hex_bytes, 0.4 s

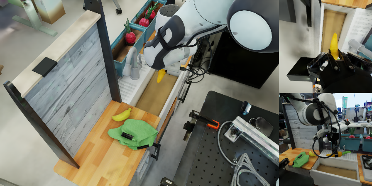R 106 751 665, 3 99 14, -96 -1 28, 27. Camera 857, 0 81 58, 100 0 0

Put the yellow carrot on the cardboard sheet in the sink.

7B6822B9A80A806836FFF
